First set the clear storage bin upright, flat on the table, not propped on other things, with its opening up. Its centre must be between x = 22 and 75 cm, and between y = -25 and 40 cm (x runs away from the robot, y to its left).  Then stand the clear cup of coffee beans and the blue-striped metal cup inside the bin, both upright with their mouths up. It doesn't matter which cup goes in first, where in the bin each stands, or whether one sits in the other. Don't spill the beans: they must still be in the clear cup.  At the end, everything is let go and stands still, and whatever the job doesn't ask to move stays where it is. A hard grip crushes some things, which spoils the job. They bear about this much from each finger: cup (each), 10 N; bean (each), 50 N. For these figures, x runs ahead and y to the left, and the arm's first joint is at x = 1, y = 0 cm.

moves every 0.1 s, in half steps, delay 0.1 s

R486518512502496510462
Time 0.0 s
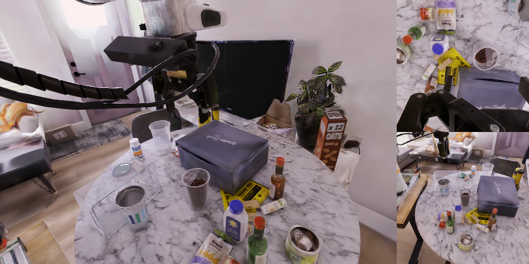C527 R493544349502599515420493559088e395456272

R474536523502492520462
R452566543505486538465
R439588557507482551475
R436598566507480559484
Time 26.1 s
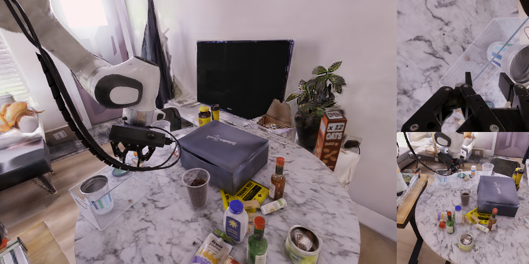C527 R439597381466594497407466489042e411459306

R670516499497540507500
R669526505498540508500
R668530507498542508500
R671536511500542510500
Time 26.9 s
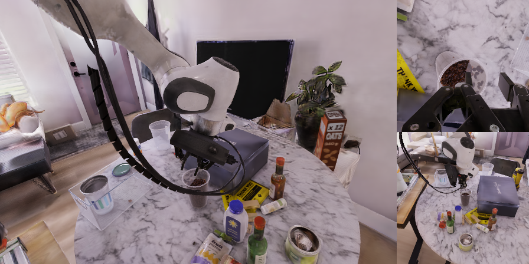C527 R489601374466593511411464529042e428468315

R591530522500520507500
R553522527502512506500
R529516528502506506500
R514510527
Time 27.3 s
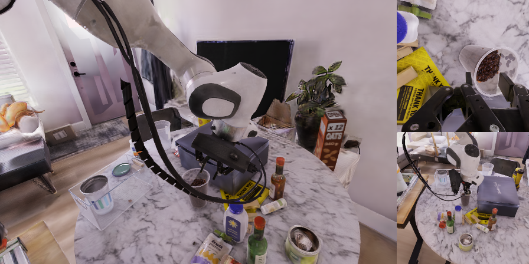C527 R502604373467593514415464538042e436473319

R509508523
R508508521
R506508520
R509510516
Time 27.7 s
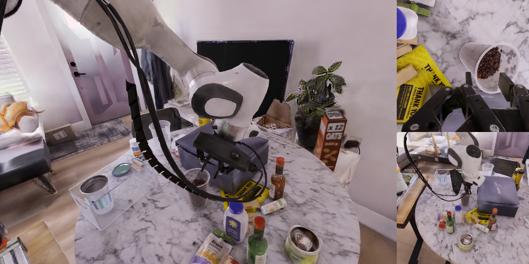C527 R502604375466593515416463539042e436475320

R507508510
R503506505
hold
hold
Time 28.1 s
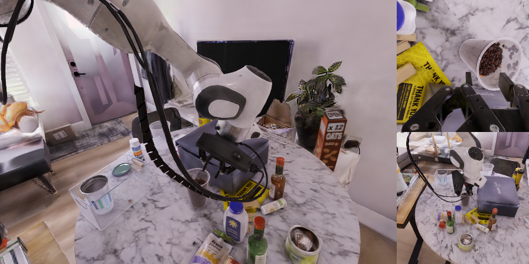C527 R503605376464592515417461540042e438477322

R499496498
R499496498
R498496497
R498496497
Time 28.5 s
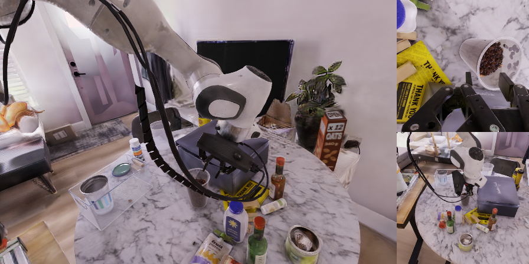C527 R503605376465592515416462539042e438477322

R496496498
R497496499
R497496499
R497496499
R490520502
R481542508
R475564510
R475582513
R479588512
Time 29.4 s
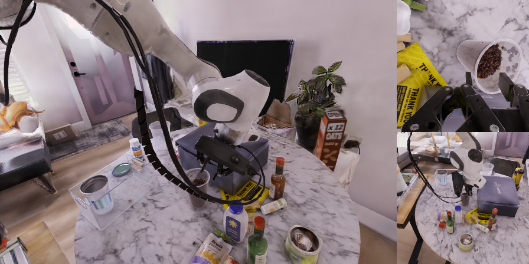C527 R500610377463592516417460538042e438478324

R484586511
R491562508
R499540506
R503522505501500494500
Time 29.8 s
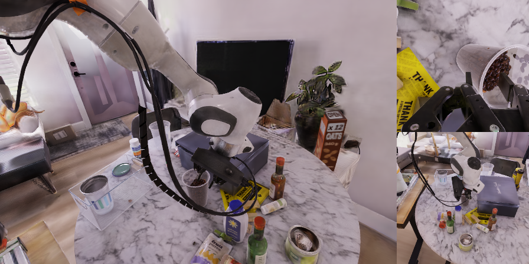C527 R497618378462591515417460538042e440481326

R506514505501500494500
R505512504
R502512503
R500510500
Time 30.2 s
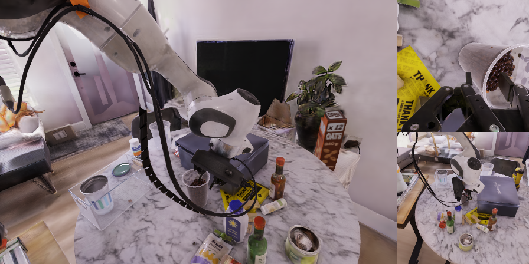C527 R498619379464592515416461538042e440482327

R499508498
R501504497
hold
hold
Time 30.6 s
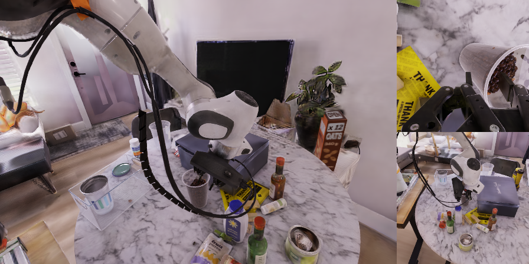C527 R498620379465592515416462538042e440482327

hold
hold
hold
R499498503500500500467
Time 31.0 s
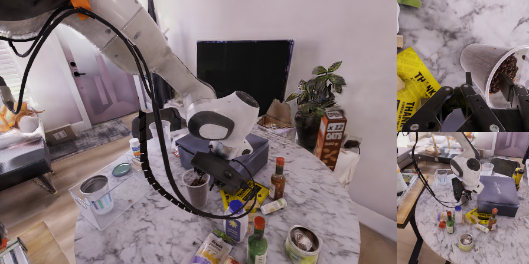C527 R498621379465592515416462538042e440482327

R499498503500500500467
R501498502500500500470
R501498502500500500480
R501498502500500500489
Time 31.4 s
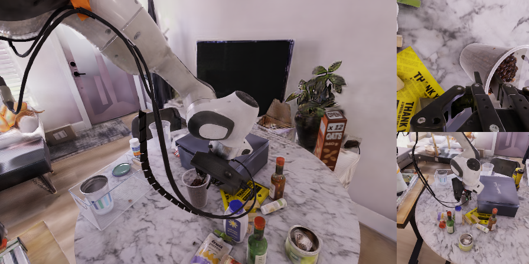C527 R498621379465592515416462538010e440482327

hold
hold
hold
hold
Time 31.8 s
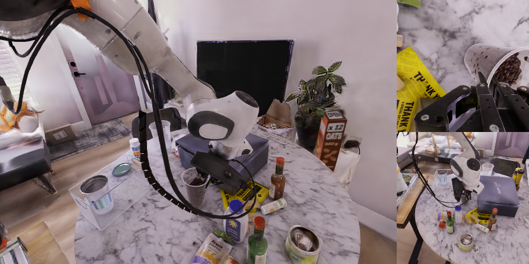C527 R498620379465592515416462538009e440482327

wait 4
R497498502502500503500
R491496504504500509500
R485490506506500513500
R480484506506500515500
R483470507506500515500
R485456506506500515500
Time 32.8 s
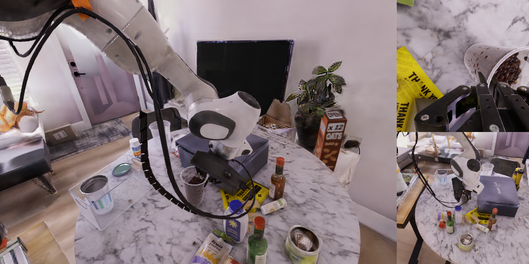C527 R496619380461590517418457538009e441482326

R488430504505500511500
R490406502506500508500
R472376502503508505500
R456352499501514504500
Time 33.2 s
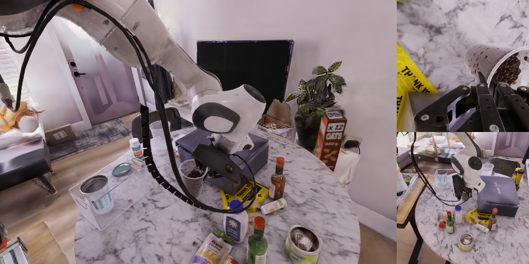C527 R496612382458588520419453536009e439479324

R414358496498530504500
R378372492496542505500
R345400491493552505500
R327422493495560503500
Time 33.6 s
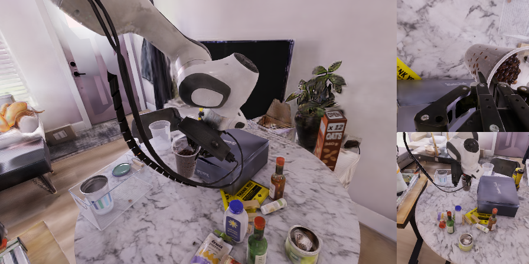C527 R489592385460587527426451547009e430469315

R318442497498564501500
R315454497498568501500
R316464494498570501500
R319470492500570500500
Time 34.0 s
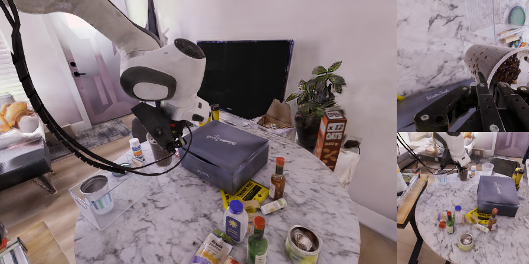C527 R466584390469588537444452567009e414458300

R323478491500570500500
R328486490500572500500
R335494490500570500500
R343500492500568500500
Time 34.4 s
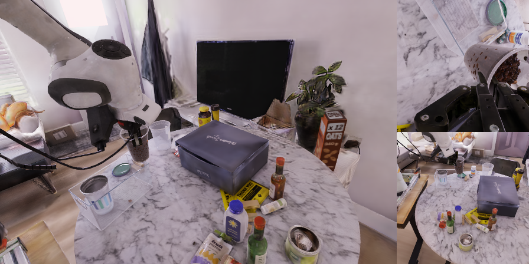C527 R440581393483588545470452583009e400455287

R371502490500558500500
R398502490500550500500
R444500490503534501500
R478498489503520501500
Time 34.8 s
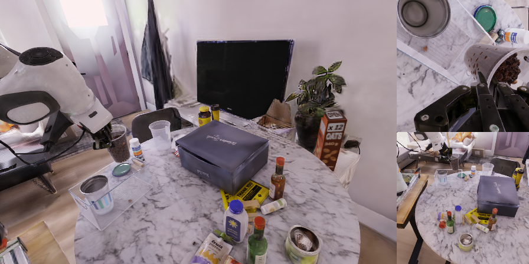C527 R419582394496588547493453588009e392455282

R499498488501512502500
R506498491501508502500
R504498492
R504498492
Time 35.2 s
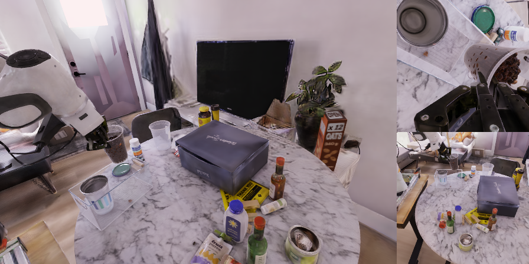C527 R417582393498588548498452588009e391455281

R502498492
R501498494
R499496496
hold
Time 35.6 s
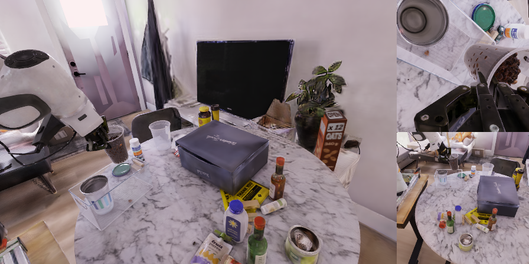C527 R418582392499588548500452588009e391455280

hold
hold
hold
R497502502
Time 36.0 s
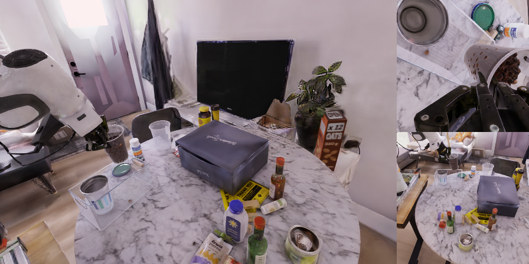C527 R418581392499588548500452588009e391455279

hold
hold
hold
hold
